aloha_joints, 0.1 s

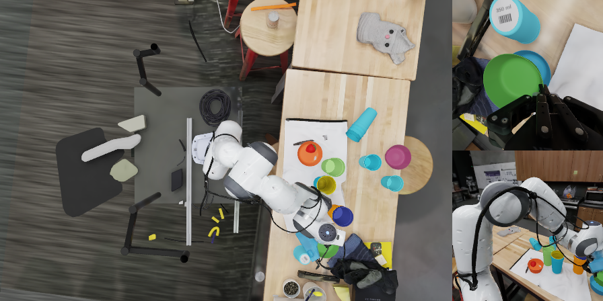R joints -22 8 -18 -131 -5 152 -66, 440 -386 114, 10 -21 -97, -49 84 -23, 3. Camera 54 -4 2015, -2 0 -100, 100 0 -2
[-0.382, 0.134, -0.316, -2.280, -0.088, 2.649, -1.146, 0.04]

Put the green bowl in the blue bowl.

[-0.384, 0.098, -0.318, -2.326, -0.087, 2.676, -1.155, 0.00]
